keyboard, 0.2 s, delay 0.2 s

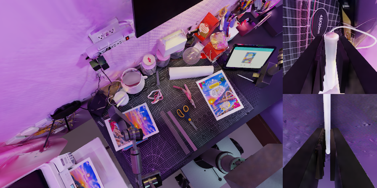R 781 1135 305, 14 99 -7, 44 0 90, 6. L -177 1095 118, -31 76 57, -58 -62 53, 12. Camera 1151, -1 98 19, 100 1 0

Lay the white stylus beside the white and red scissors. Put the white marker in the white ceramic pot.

R> a13 r25 s5 j1 x6 L> d4 r27 s2 k2 e3 j3 x6
